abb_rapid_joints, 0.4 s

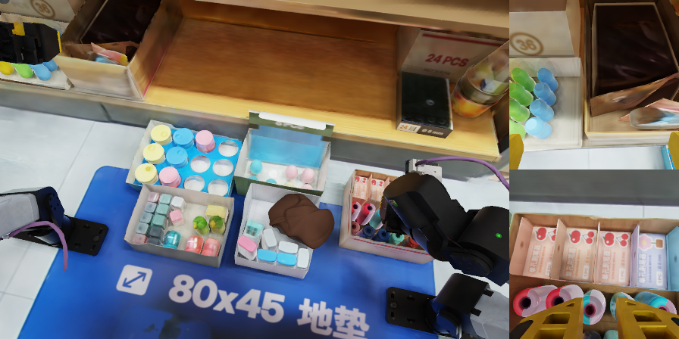R joints 57 46 31 -47 29 45, 172 -281 110, 63 8 -78, 9 -100 -4, 18. L joints 18 52 64 -49 14 10, 272 445 298, 82 0 -57, 0 -100 0, 93. Camera -125 -59 703, 46 10 -88, 21 -98 0
T_ROB_R: MoveAbsJ [57.1,46.5,31.2,-46.7,28.8,45.4], vmax, fine, tool0;
T_ROB_R: g_MoveTo 17.6;
T_ROB_L: MoveAbsJ [17.8,52.0,64.5,-48.6,14.3,10.3], vmax, fine, tool0;
T_ROB_L: g_MoveTo 93.0;

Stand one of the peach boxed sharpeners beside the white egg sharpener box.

T_ROB_R: MoveAbsJ [57.4,49.7,30.9,-40.0,32.1,48.8], vmax, fine, tool0;
T_ROB_R: g_MoveTo 17.3;
